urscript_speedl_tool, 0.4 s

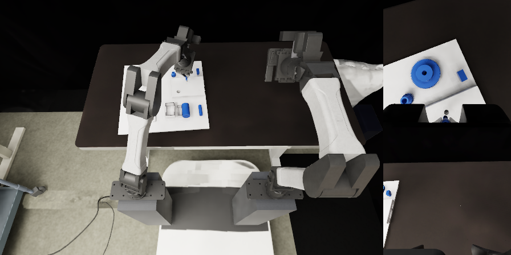R 287 612 528, -1 64 77, 100 1 0, 73. L -38 784 688, 16 86 47, 95 -1 -32, 10. Camera 848, -2 88 47, 100 2 0

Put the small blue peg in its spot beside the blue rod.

speedl(in_tool([0.000, 0.000, 0.000, 0.00, 0.00, 0.00]), a=5) # right
rq_move(5) # right
speedl(in_tool([-0.086, -0.072, -0.079, 0.11, -0.04, -0.16]), a=5) # left
rq_move(255) # left
